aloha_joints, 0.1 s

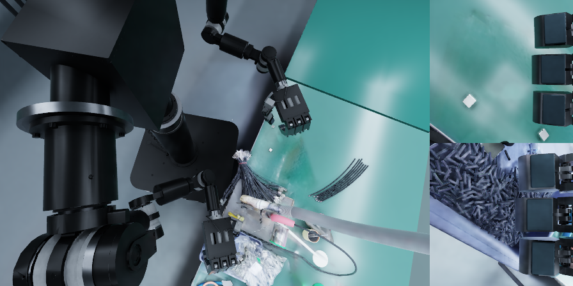R joints 97 -91 -103 -40 87 -106 -68, 316 -453 18, -12 -19 -97, 28 94 -22, 14, tips -113 -72 125, -90 -88 120, -67 -106 120, -45 -125 114. L joints -82 -77 -96 92 -87 -46 -84, 453 88 103, 0 12 -99, 92 -38 -5, 31, tips -112 68 129, -101 102 127, -78 123 128, -54 140 120. Torso joints 42. Base. Camera 253 -315 920, -6 31 -95, 98 19 0
[-1.424, -1.346, -1.679, 1.606, -1.527, -0.805, -1.458, 0.27, -0.112, 0.068, 0.129, -0.101, 0.102, 0.127, -0.078, 0.123, 0.128, -0.054, 0.140, 0.120, 1.692, -1.587, -1.803, -0.691, 1.525, -1.854, -1.185, 0.12, -0.113, -0.072, 0.125, -0.090, -0.088, 0.120, -0.067, -0.106, 0.120, -0.045, -0.125, 0.114, 0.042, 0.000, 0.000, 0.000]

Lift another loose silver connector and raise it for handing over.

[-1.424, -1.346, -1.679, 1.606, -1.527, -0.805, -1.458, 0.27, -0.112, 0.068, 0.129, -0.100, 0.102, 0.127, -0.078, 0.122, 0.128, -0.054, 0.140, 0.120, 1.691, -1.587, -1.803, -0.696, 1.524, -1.855, -1.189, 0.12, -0.113, -0.072, 0.125, -0.091, -0.088, 0.120, -0.067, -0.106, 0.120, -0.045, -0.125, 0.114, 0.042, 0.000, 0.000, 0.000]
